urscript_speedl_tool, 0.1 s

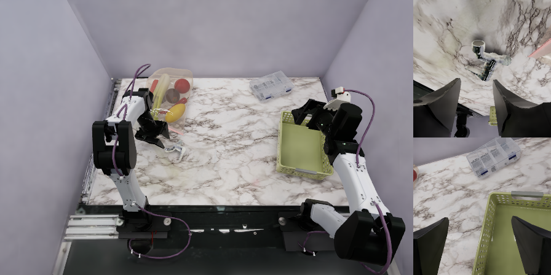R 368 680 519, -13 29 95, 95 31 4, 89. L -190 829 486, 11 99 -6, 32 2 95, 47. Camera 918, 0 86 52, 100 1 0

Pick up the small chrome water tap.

speedl(in_tool([0.000, 0.000, 0.000, 0.00, 0.00, 0.00]), a=5) # right
rq_move(0) # right
speedl(in_tool([0.010, -0.006, 0.095, 0.00, 0.00, 0.00]), a=5) # left
rq_move(122) # left
